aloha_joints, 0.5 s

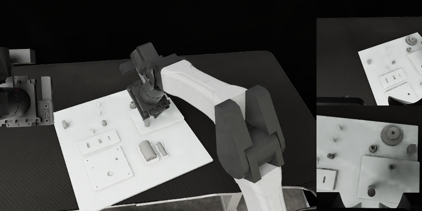R joints 28 126 110 -45 0 0, 448 -11 76, 43 22 -87, 47 -88 1, 32. L joints 1 73 71 -41 1 1, 341 255 213, 74 0 -68, 0 -100 0, 74. Camera -114 1 711, 69 -4 -72, -6 -100 0
[0.016, 1.278, 1.245, -0.709, 0.010, 0.018, 1.00, 0.494, 2.195, 1.915, -0.779, 0.005, -0.003, 0.43]

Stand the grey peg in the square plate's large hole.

[0.016, 1.278, 1.245, -0.709, 0.010, 0.018, 1.00, 0.489, 2.191, 1.889, -0.747, -0.005, -0.008, 0.43]
